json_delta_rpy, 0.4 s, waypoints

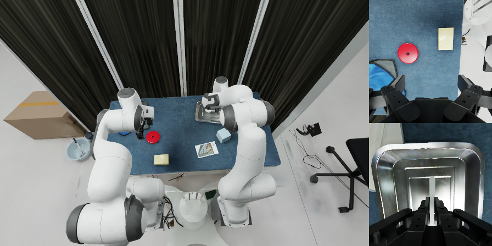R 613 -218 48, 0 -3 -100, -98 20 -1, 8. L 327 250 307, -2 -1 -100, -100 -1 2, 85. Camera -185 17 1268, 50 0 -87, -3 -100 -2

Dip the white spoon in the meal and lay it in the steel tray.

{"right": {"position": {"x": 3.2, "y": 13.8, "z": -15.2}, "rotation": {"roll": 1.6, "pitch": 0.2, "yaw": -0.5}, "grip": 0.00}}
